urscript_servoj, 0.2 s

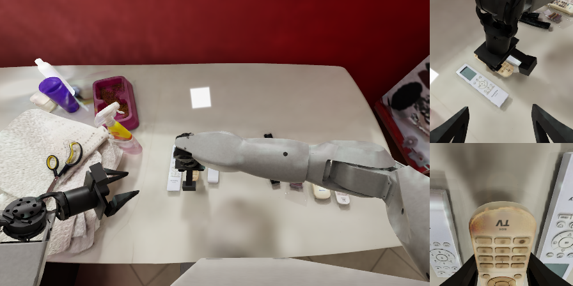R joints -48 -13 90 85 48 11 77, 430 140 53, 8 -1 -100, 2 100 -1, 44. L joints -43 27 26 -131 5 24 63, 309 287 255, 47 -67 -58, -82 -57 0, 61. Torso joints -178. Base. Head 0 64. Camera 161 58 811, 43 0 -90, 0 -100 0
servoj([-0.8421, -0.2336, 1.5781, 1.4828, 0.8463, 0.1964, 1.3366]) # right
rq_move(131) # right
servoj([-0.7452, 0.4672, 0.4618, -2.2934, 0.0915, 0.4126, 1.0999]) # left
rq_move(83) # left
set_torso([-0.178])
set_base([0.000, 0.000, 0.0000])
set_head([0.0000, 1.1252])

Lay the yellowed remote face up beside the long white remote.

servoj([-0.8445, -0.2329, 1.5759, 1.4776, 0.8407, 0.2113, 1.3337]) # right
rq_move(255) # right
servoj([-0.7435, 0.4641, 0.4624, -2.2934, 0.0882, 0.4132, 1.1035]) # left
rq_move(80) # left
set_base([0.000, 0.000, -0.0001])
set_head([0.0000, 1.1272])
